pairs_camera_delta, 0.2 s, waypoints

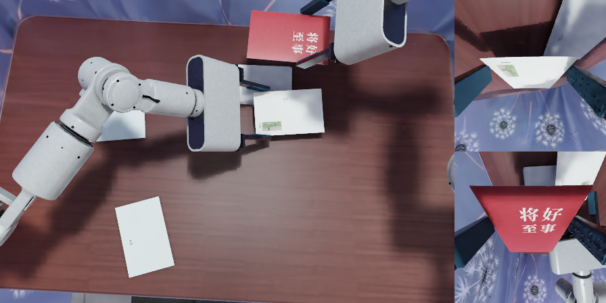R 139 -201 661, -47 9 88, -10 98 -16, 90. L 73 -78 770, 71 2 71, -2 -100 5, 90. Camera 785, 0 -23 -97

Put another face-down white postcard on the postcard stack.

R: position x=+0 y=+0 z=+0 rotation rx=+0.2 ry=+0.0 rz=+0.1 grip=-6 | L: position x=-26 y=-41 z=+11 rotation rx=+1.1 ry=+0.5 rz=+1.9 grip=-6
